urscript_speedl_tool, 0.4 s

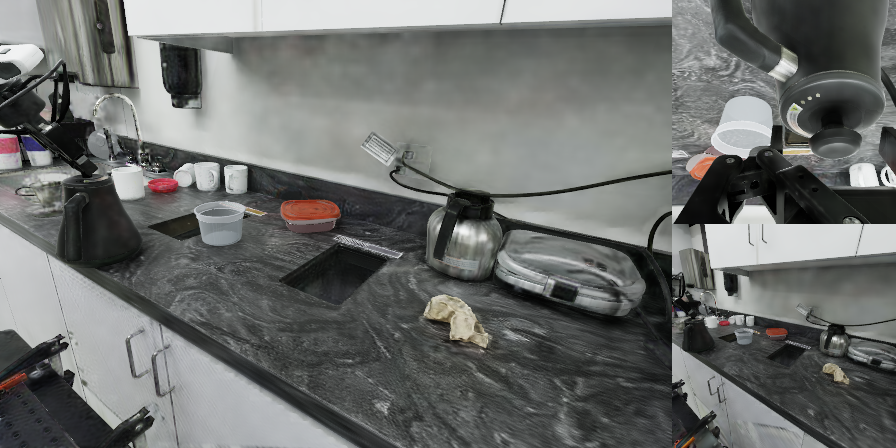R -477 159 640, 34 82 46, -81 0 59, 72. Camera 348, 2 36 93, 100 -7 0

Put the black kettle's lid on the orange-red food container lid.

speedl(in_tool([0.001, 0.003, 0.005, 0.00, 0.00, 0.01]), a=5)
rq_move(162)
